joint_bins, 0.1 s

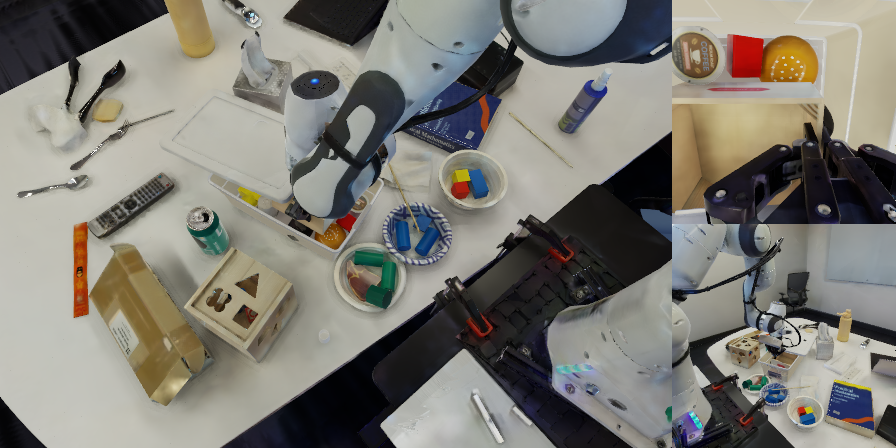R joints 5 43 10 -123 -3 166 -5, 519 175 91, -1 11 -99, -34 94 11, 6. Camera 151 400 896, 35 -28 -89, -63 -78 0

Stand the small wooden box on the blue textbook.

129 128 128 131 129 120 129 0
